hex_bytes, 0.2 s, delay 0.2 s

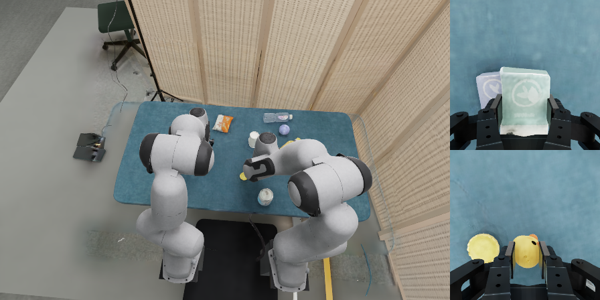R 185 1179 546, 0 100 0, 94 0 -33, 23. L -114 1196 690, 0 100 0, 100 0 2, 42. Camera 1265, 1 87 50, 100 -1 0

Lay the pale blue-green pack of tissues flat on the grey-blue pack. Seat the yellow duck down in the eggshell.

7CD71385F8027FA6F5FEC7DE78D84680381478FFA2
